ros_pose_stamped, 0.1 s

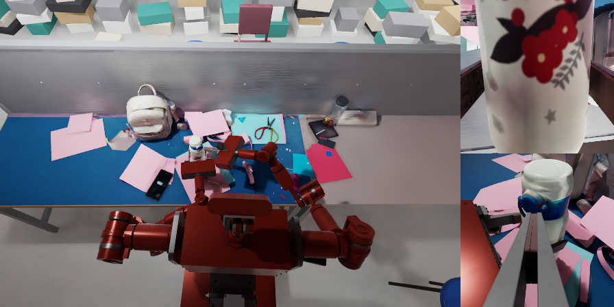R 458 140 209, 33 84 -44, 93 -37 0, 0. L 498 200 126, 95 17 -25, -17 99 1, 75. Camera -156 29 1251, 50 0 -87, 4 -100 2
right_pose: {position: {x: 0.4585, y: 0.1398, z: 0.2089}, orientation: {x: -0.701, y: -0.477, z: -0.438, w: 0.299}}
right_gripper: {position: 0.0000}
left_pose: {position: {x: 0.4984, y: 0.2005, z: 0.1262}, orientation: {x: -0.064, y: 0.788, z: 0.058, w: 0.609}}
left_gripper: {position: 0.0749}

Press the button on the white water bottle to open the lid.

right_pose: {position: {x: 0.4605, y: 0.1458, z: 0.2000}, orientation: {x: -0.701, y: -0.477, z: -0.438, w: 0.299}}
left_pose: {position: {x: 0.4986, y: 0.2000, z: 0.1207}, orientation: {x: -0.066, y: 0.788, z: 0.060, w: 0.609}}
left_gripper: {position: 0.0347}
